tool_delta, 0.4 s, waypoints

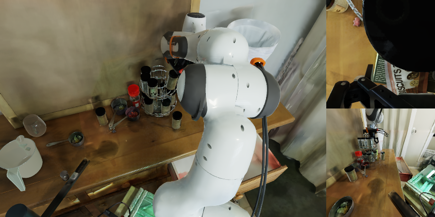R 116 772 781, -4 100 -3, -46 1 89, 87. Camera 898, 1 78 63, 100 -2 0

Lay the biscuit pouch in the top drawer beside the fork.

R497510521498499501501
